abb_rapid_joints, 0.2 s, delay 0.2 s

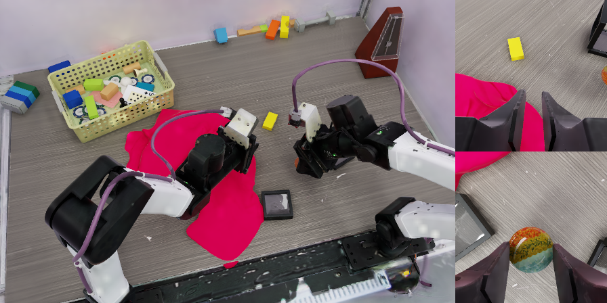R joints 21 57 28 -20 -16 -16, 222 -177 83, 49 49 -73, 69 -72 -2, 43. L joints -53 98 37 50 -1 0, 280 -63 126, 60 -77 -20, -79 -62 1, 19. Camera -232 131 943, 52 -14 -84, -26 -97 0
T_ROB_R: MoveAbsJ [21.2,57.4,28.3,-20.2,-15.7,-15.9], vmax, fine, tool0;
T_ROB_R: g_MoveTo 42.6;
T_ROB_L: MoveAbsJ [-53.2,98.1,37.4,49.6,-1.1,0.0], vmax, fine, tool0;
T_ROB_L: g_MoveTo 19.3;

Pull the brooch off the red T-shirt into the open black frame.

T_ROB_R: MoveAbsJ [6.8,49.5,21.4,-19.0,-16.7,-17.2], vmax, fine, tool0;
T_ROB_R: g_MoveTo 32.1;
T_ROB_L: MoveAbsJ [-55.5,107.3,58.9,22.8,-7.5,-4.8], vmax, fine, tool0;
T_ROB_L: g_MoveTo 59.5;
